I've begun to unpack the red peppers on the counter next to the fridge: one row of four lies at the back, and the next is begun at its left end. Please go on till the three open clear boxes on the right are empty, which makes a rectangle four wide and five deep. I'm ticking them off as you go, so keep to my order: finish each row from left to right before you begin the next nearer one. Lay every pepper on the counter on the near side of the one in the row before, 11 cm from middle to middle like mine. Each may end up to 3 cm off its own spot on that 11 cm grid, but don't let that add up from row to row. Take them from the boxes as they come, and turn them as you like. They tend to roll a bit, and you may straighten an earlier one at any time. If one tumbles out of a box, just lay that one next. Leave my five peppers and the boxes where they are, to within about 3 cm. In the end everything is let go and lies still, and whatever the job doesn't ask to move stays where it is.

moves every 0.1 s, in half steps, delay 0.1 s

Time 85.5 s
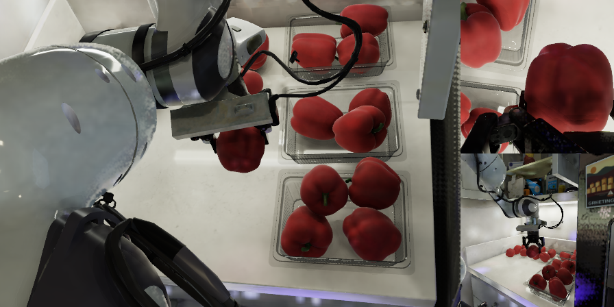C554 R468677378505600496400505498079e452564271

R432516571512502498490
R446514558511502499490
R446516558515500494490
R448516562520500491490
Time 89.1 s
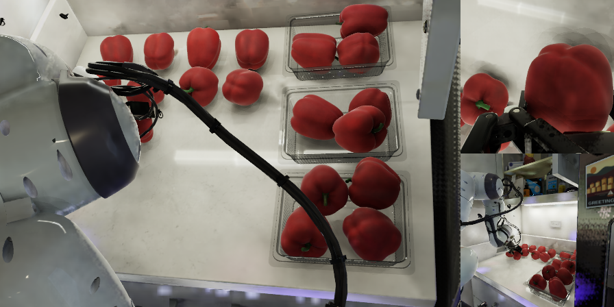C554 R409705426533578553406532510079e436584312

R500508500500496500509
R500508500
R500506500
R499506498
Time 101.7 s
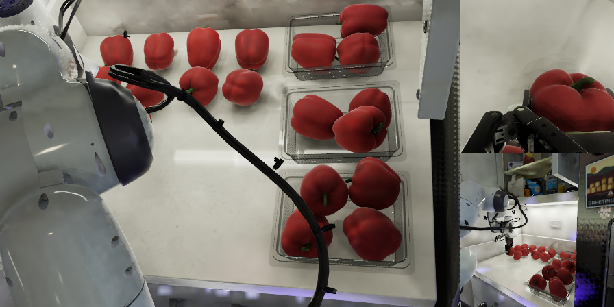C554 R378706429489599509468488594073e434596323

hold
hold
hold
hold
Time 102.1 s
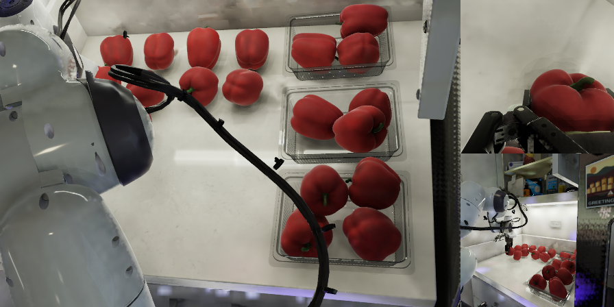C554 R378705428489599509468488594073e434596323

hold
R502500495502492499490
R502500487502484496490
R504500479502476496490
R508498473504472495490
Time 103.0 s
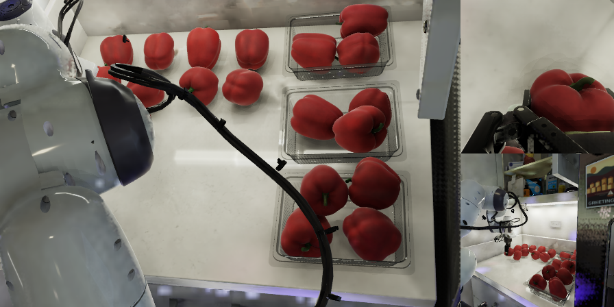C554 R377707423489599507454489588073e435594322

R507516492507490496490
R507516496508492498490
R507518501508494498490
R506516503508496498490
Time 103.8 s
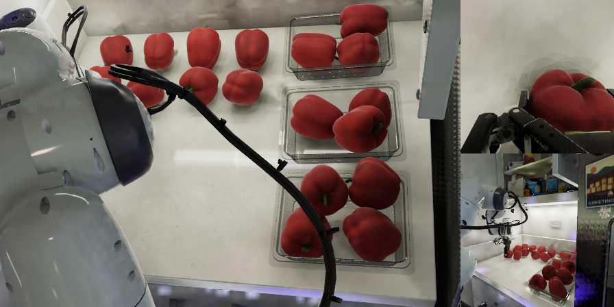C554 R377710421489599507452488587088e435594322

R505504509507496496500
R505504504505498497500
R504504502
hold
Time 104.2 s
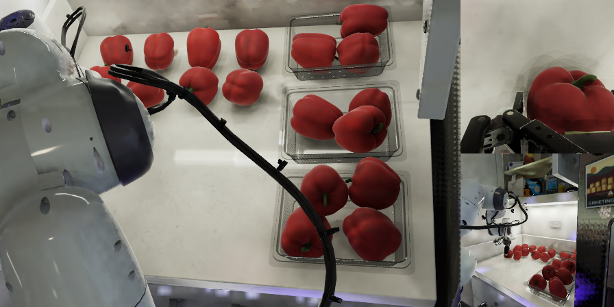C554 R378710422490599509450487585087e435594322

hold
hold
hold
hold
hold
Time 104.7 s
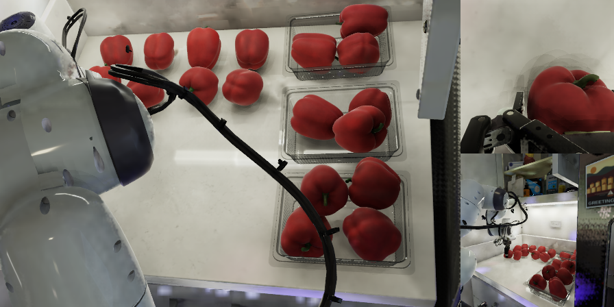C554 R378711422490599510450487585087e435594322

hold
hold
hold
hold
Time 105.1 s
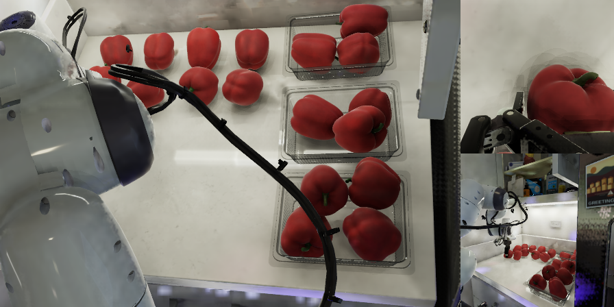C554 R378710422490599510450487586087e435593321

hold
R502478499
R506456499
R520422495
R535398489497502499500
R559406487496510500500
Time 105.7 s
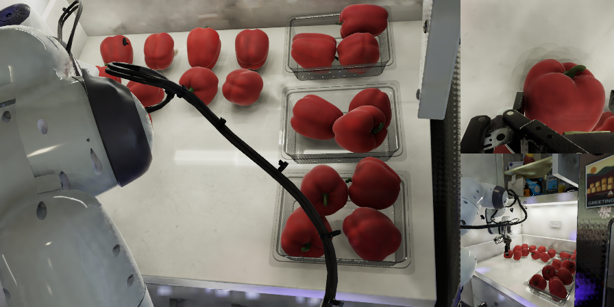C554 R380702424491599512451485586087e436590319

R579426485495516503500
R590448484492520507500
R569474484492516507500
R569490484493516508500
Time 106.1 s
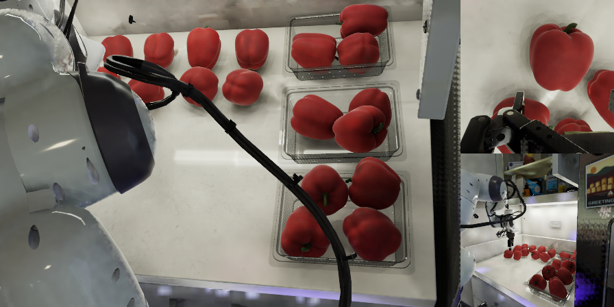C554 R392692424492599513459485590087e440584313

R571498487493518508500
R580500491493520508500
R562498495496516509500
R564496498498516508500
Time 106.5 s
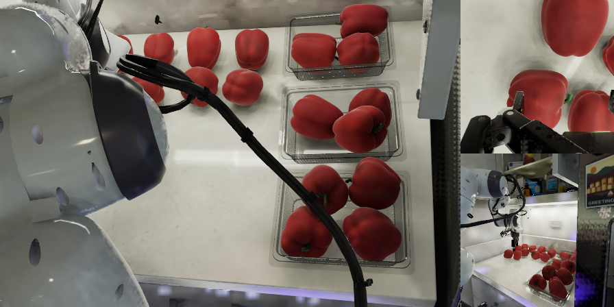C554 R404692423491599511468487594087e443581311

R565496502499518510500
R575498503499520510500
R559498503499516510500
R563498506499516510500
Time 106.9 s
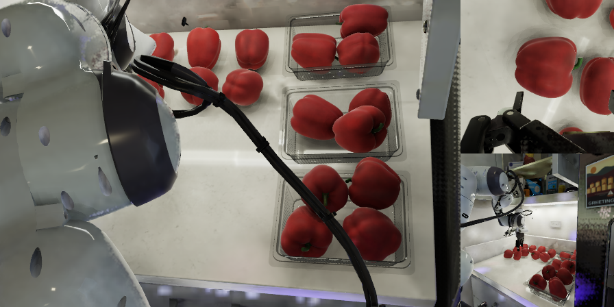C554 R416691424491599512478487597087e447580309

R565498509499516510500
R574498513500520512500
R559498510500514509500
R561498514500516509500
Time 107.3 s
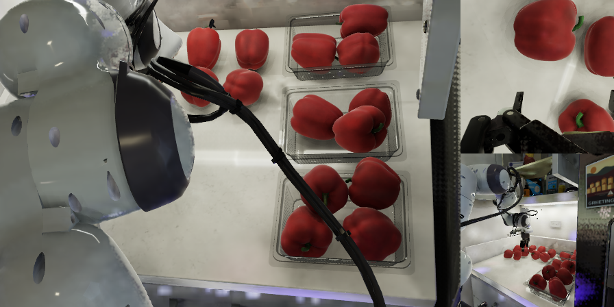C554 R428691426490599512488487598087e450580309

R562498516499516510500
R571498520500518512500
R556498519500514512500
R559498524501516511500
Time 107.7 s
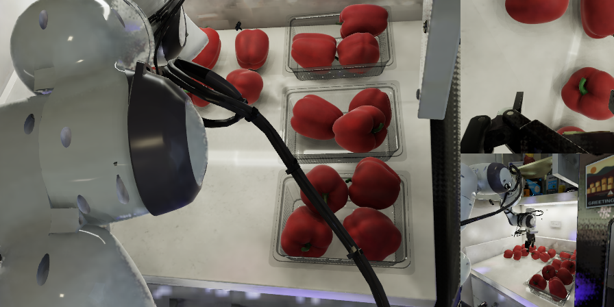C554 R439691427490599513498487599087e452580309

R562498529501516511500
R571496536501518511500
R554498534500514509500
R557502539499514510500
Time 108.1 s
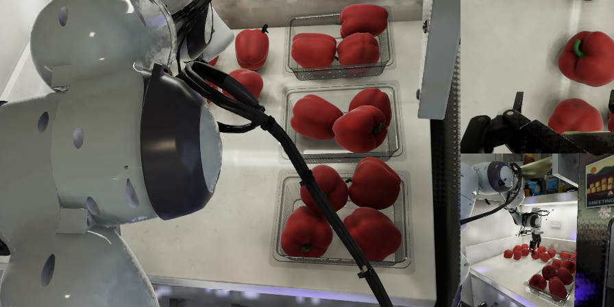C554 R451690429489598515508486599087e455580309

R559506543497516511500
R570508546498520513500
R556510542497516511500
R559512543495516512500
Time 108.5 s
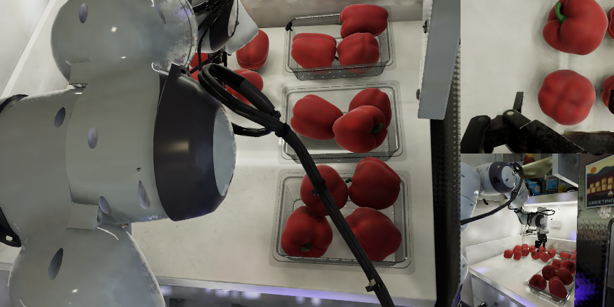C554 R462689432489598517517485597087e458581310

R559510547495518512500
R568510551496520514500
R553510546497516511500
R556512546497516511500
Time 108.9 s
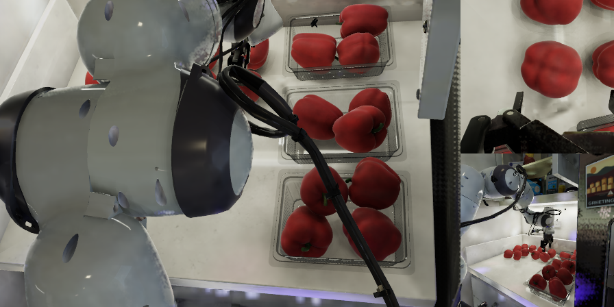C554 R473689435489598517527486595087e461584313

R560512549498518513500
R569510553496520514500
R556512546498516513500
R562512548498516513500
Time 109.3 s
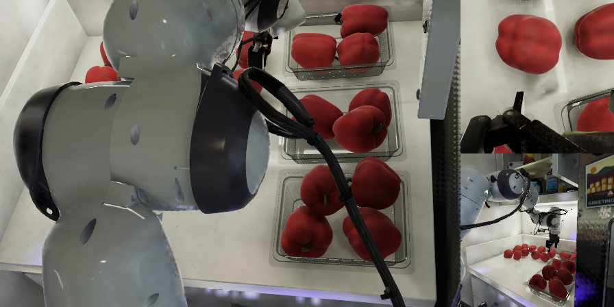C554 R484689439489598518536487592087e464588316

R563514550498518513500
R565512550498518513500
R556512546498516513500
R549514546498514513500
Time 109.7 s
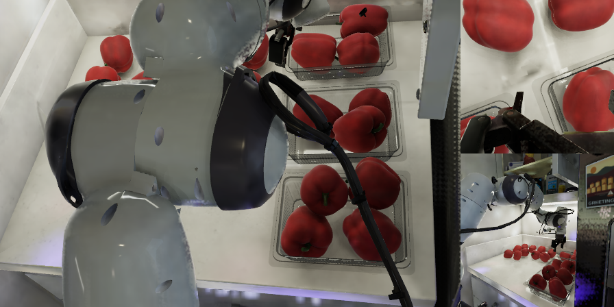C554 R495688443489598519545488588087e468592320

R540514542497512511500
R532514540499510510500
R525514536499508510500
R519514533500506512500
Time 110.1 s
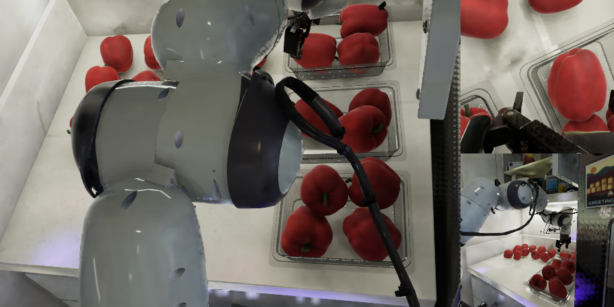C554 R502689446489598519551489585087e471597323

R517512530500504512500
R515512526499504510500
R514512524499504510500
R512512525500504509500
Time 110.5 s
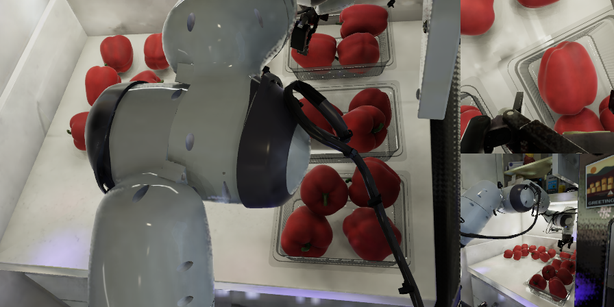C554 R505688447489598519554490584087e472599324

R509514525500502509500
R505514520500502509500
R499514519499500510500
R495514516499500510500
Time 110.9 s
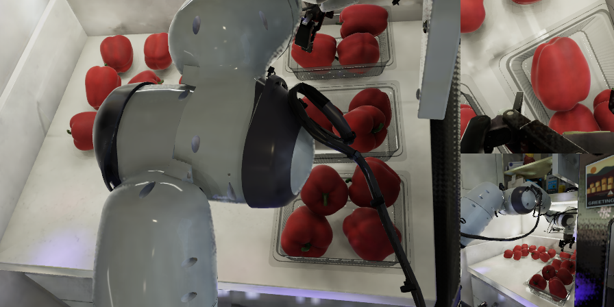C554 R507689448489598519555490583087e473601325

R494512515500498509500
R494512515500498509500
R494512513500498509500
R496510514499498507500
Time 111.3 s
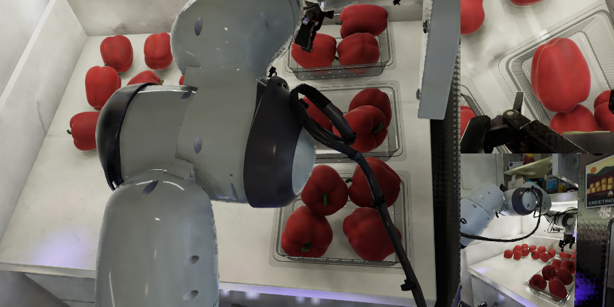C554 R506690449487597518556492583087e473603326

R498506513
R500498512
R499494507
R499492503
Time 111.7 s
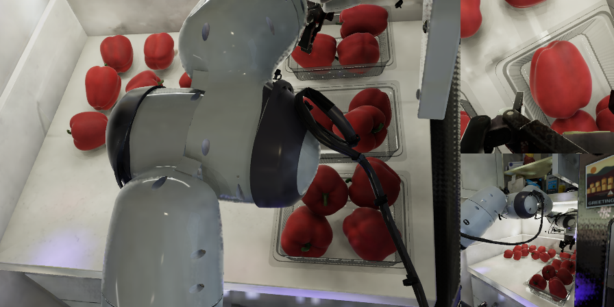C554 R507691450485597518556493583087e474605327

R497494499
R496498498
R498500497
R498500497
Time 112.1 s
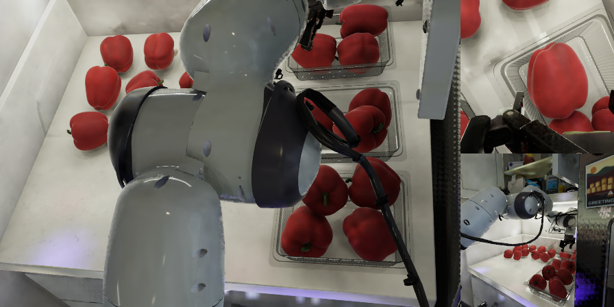C554 R506690451485597519555493583087e474606328

R500502496
R500502496
R500502496
R500502496
R500502496
R500500496
R498500497
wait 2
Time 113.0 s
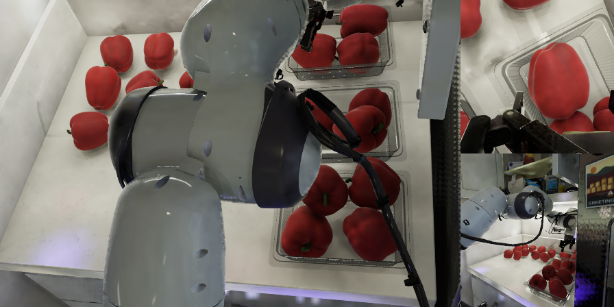C554 R506691450484597518555493583087e474606328

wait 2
R501496497
R501520518502498499500
R503542537502496499500
R504546539
R503562542
R500574541
R499574539
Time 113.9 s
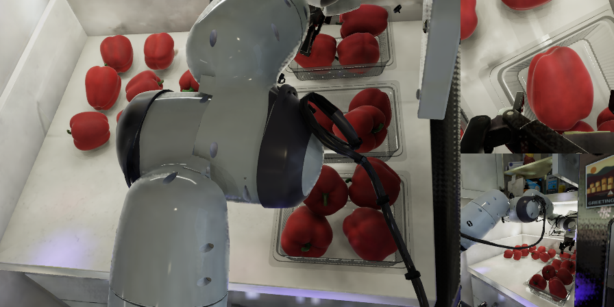C554 R505697452483597517554494584087e475611330

R499572542
R499562539
R500552537
R501538534
